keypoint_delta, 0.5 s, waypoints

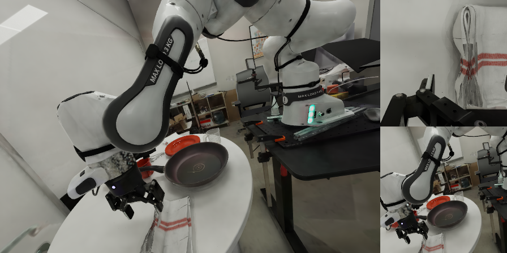R -225 295 246, -2 100 2, 100 2 -5, 88. Camera 380, -9 30 95, 95 30 0

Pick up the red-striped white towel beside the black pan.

R506432501503502496503499497
